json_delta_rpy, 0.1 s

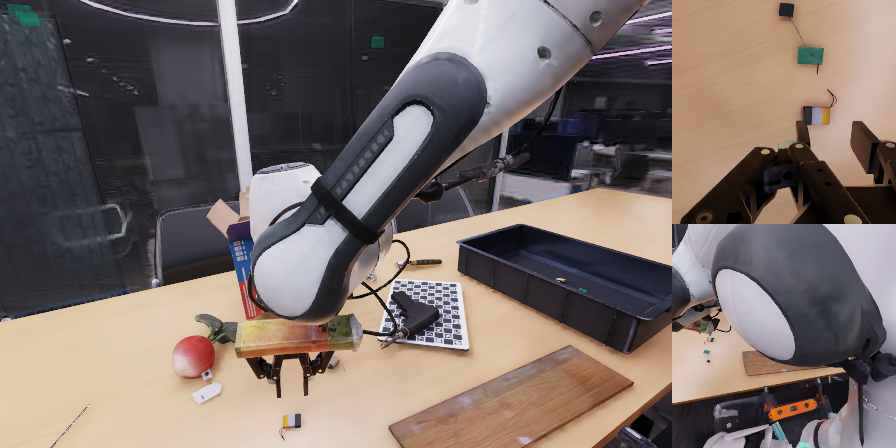R 494 350 100, 2 3 -100, 38 92 3, 38. Camera 106 480 506, 83 -46 -32, -49 -87 -2

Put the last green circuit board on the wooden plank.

{"arm": {"position": {"x": 0.0, "y": 2.7, "z": -0.3}, "rotation": {"roll": 0.0, "pitch": 0.0, "yaw": -0.2}}}
